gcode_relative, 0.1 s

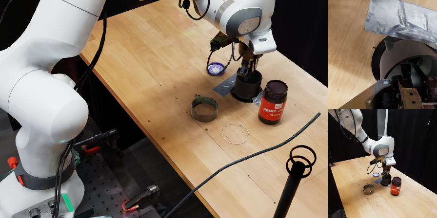R 660 110 44, 0 -1 -100, 87 49 0, 11. Camera -93 -676 973, 35 61 -71, 87 -49 1

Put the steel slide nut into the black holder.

G91 G1 X-0.1 Y0.0 Z0.8 A0.0 B0.0 C0.0 S0.1
